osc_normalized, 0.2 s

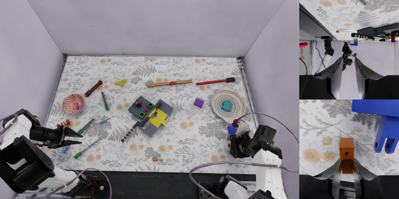R 174 -379 49, 37 9 -93, 19 -98 -2, 19. L 188 332 131, 1 -64 -77, 100 2 0, 23. Camera -5 10 909, 46 2 -89, 2 -100 0

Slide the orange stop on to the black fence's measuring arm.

[0.035, 0.088, 0.009, 0.010, 0.075, 0.082, 1.00, 0.000, 0.000, 0.000, 0.000, 0.000, 0.000, 0.51]
